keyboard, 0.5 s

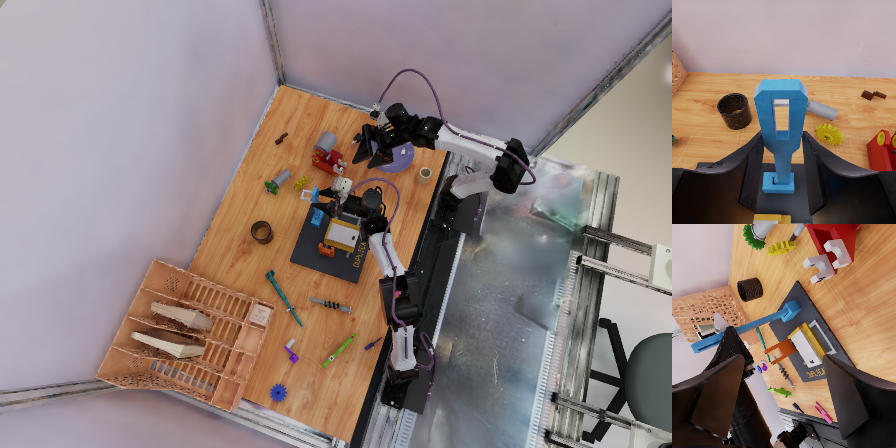R 87 1154 575, -80 60 -5, 58 79 19, 83. L -58 1155 446, -95 3 30, 30 0 95, 34. Camera 1349, 0 95 30, 100 0 0

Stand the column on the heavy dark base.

L> f6 s1 x34
